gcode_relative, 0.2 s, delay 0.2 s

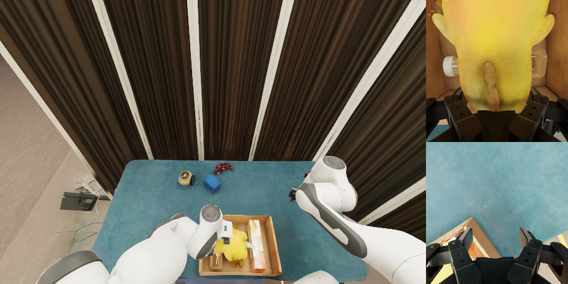R 364 -350 273, 0 0 -100, -47 -88 0, 66. L 221 55 123, -1 0 -100, -100 -1 1, 74. Camera -52 29 1120, 68 5 -73, 7 -100 0

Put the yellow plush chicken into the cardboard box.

T1 G91 G1 X0.0 Y0.0 Z0.0 A0.0 B0.0 C0.0 S66.1
T2 G91 G1 X0.0 Y0.0 Z1.0 A0.0 B0.0 C-0.5 S85.0
